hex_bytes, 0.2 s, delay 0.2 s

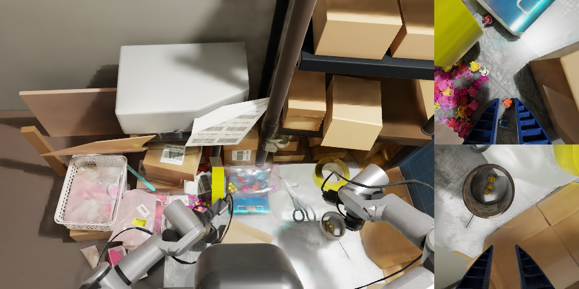R 477 1174 352, 27 96 -1, 52 -13 84, 30. L -2 1285 356, 26 94 20, 73 -6 -68, 21. Camera 1307, 2 88 47, 100 -2 0

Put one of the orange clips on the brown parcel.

800800800800800800B4780280A80F7F98037FAD4E
